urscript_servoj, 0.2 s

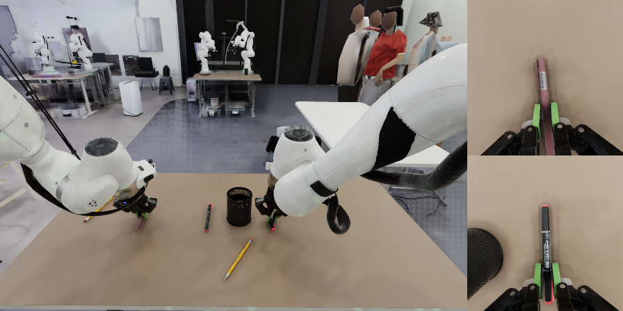R joints 12 14 16 -128 -16 157 43, 540 -129 20, 25 8 -96, -1 -100 -8, 10. L joints -17 6 9 -142 28 173 -34, 560 298 20, 41 0 -91, -1 -100 -1, 10. Camera -115 2 577, 89 -1 -45, 0 -100 1
servoj([0.2048, 0.2384, 0.2748, -2.2403, -0.2777, 2.7418, 0.7471]) # right
rq_move(222) # right
servoj([-0.3021, 0.1050, 0.1571, -2.4833, 0.4806, 3.0148, -0.5924]) # left
rq_move(224) # left

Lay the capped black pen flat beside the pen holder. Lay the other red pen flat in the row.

servoj([0.2054, 0.2391, 0.2740, -2.2407, -0.2787, 2.7430, 0.7474]) # right
rq_move(255) # right
servoj([-0.3035, 0.1117, 0.1626, -2.4800, 0.4883, 3.0218, -0.5998]) # left
rq_move(255) # left
